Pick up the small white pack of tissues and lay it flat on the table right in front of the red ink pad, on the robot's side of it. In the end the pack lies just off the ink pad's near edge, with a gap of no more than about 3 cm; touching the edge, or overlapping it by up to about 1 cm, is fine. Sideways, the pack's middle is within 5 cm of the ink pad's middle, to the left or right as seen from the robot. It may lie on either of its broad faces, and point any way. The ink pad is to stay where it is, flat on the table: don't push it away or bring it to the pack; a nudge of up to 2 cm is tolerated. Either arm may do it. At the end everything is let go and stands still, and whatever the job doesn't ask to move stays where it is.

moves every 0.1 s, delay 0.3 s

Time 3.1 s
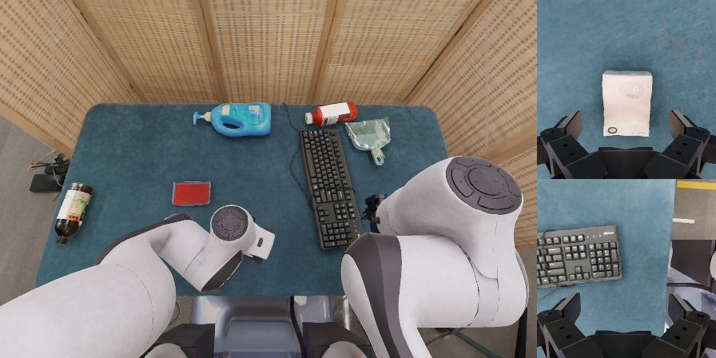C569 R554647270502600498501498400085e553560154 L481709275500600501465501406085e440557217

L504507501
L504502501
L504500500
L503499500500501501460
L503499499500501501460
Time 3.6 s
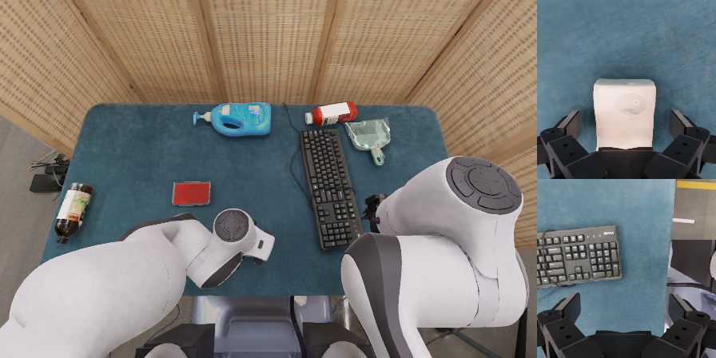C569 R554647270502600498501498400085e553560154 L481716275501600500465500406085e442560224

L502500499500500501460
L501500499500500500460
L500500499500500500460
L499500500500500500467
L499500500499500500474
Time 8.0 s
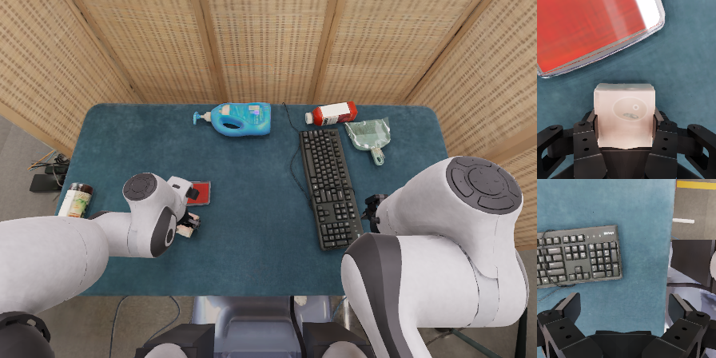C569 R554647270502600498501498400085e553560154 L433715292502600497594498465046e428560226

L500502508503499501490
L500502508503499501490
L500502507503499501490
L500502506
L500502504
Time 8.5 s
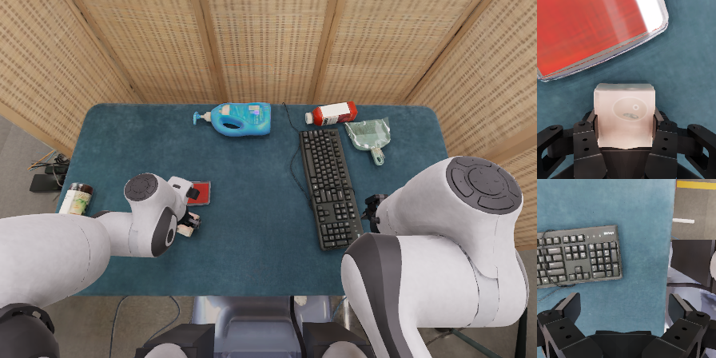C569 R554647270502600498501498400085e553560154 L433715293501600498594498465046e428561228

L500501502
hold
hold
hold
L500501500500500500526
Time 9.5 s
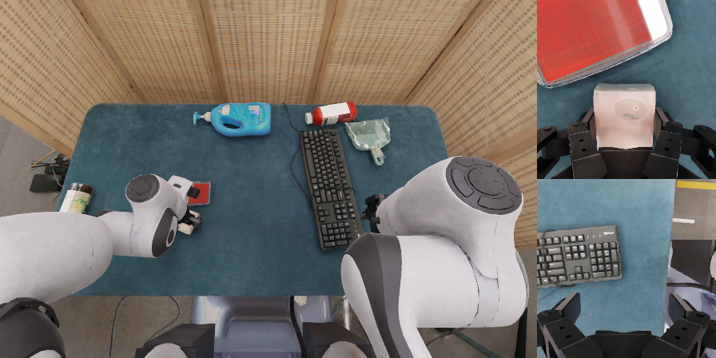C569 R554647270502600498501498400085e553560154 L432716295501600500594500466062e428562229

L500496500
L500496499
L500497498
L500497498
L500497498
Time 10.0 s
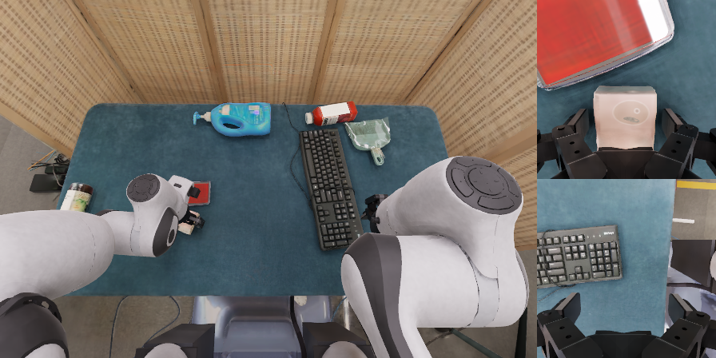C569 R554647270502600498501498400085e553560154 L432716295501600500594500466072e428562229

L500497498
L500485497500500500513
L500474497499500500513
L500455493499500500510
L501440490
L502438485
L503443480
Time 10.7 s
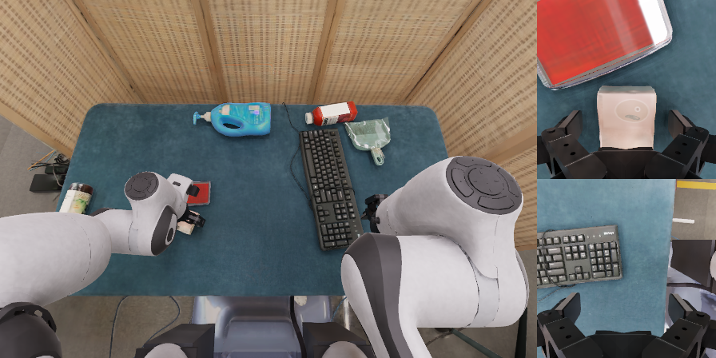C569 R554647270502600498501498400085e553560154 L432712296500600500594500466085e428560224

L503463480
L503481482
L503495486
L503502489
L504504492
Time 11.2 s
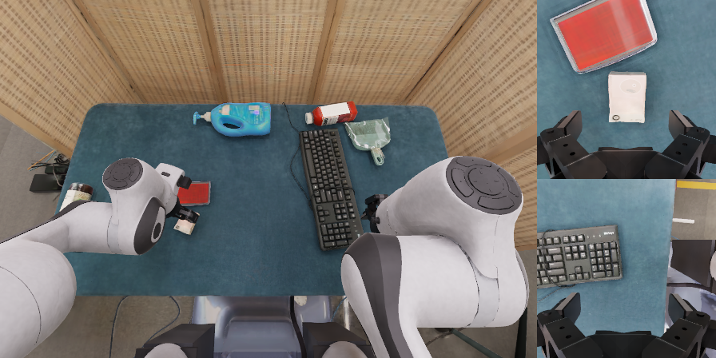C569 R554647270502600498501498400085e553560154 L432692294499600501594501467085e429553207

L504504494
L503503496
L501501497
L500500499
hold
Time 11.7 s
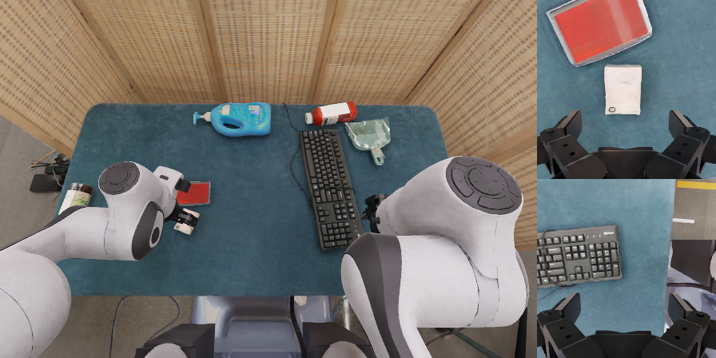C569 R554647270502600498501498400085e553560154 L433693291500600500594500466085e429553204

hold
hold
hold
hold
hold
hold
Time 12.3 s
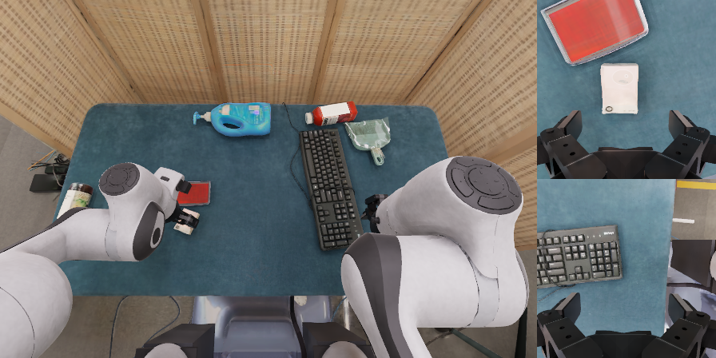C569 R554647270502600498501498400085e553560154 L433693291501600500594499466085e429553204

hold
hold
hold
hold
hold
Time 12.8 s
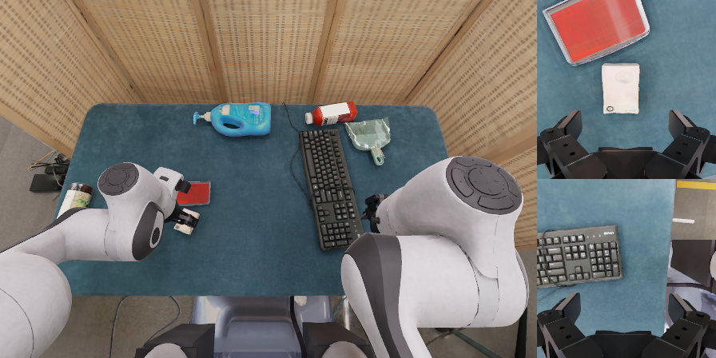C569 R554647270502600498501498400085e553560154 L433693291501600500594499466085e429553204

hold
hold
hold
hold
hold
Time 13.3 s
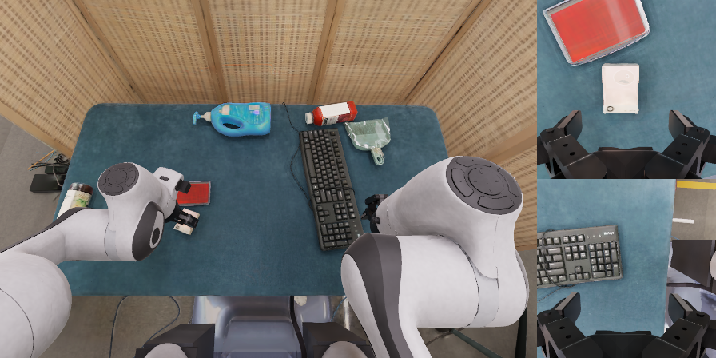C569 R554647270502600498501498400085e553560154 L433693291501600500594499466085e429553204

hold
hold
hold
hold
hold
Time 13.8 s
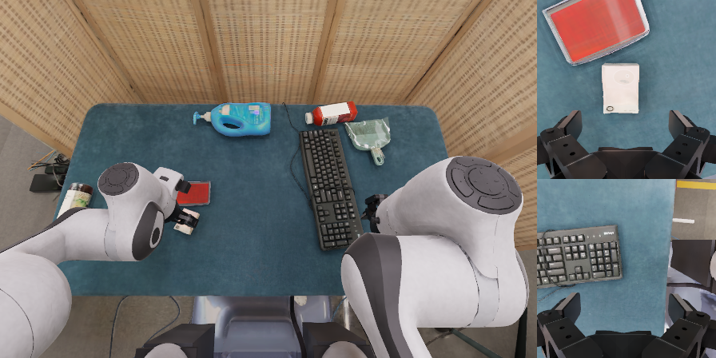C569 R554647270502600498501498400085e553560154 L433693291501600500594499466085e429553204

done
